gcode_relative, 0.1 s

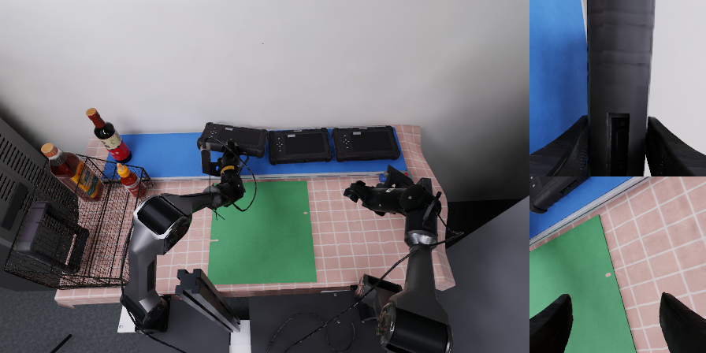R 236 -277 201, 48 32 -82, -28 -83 -49, 59. L 474 79 134, 93 2 -35, 35 -12 93, 37. Camera -140 -20 965, 51 -1 -86, -5 -100 -2

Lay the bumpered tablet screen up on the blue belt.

T1 G91 G1 X0.0 Y0.0 Z0.0 A0.0 B0.0 C0.0 S60.4
T2 G91 G1 X3.5 Y-0.6 Z-7.6 A-0.6 B-0.6 C1.5 S0.0
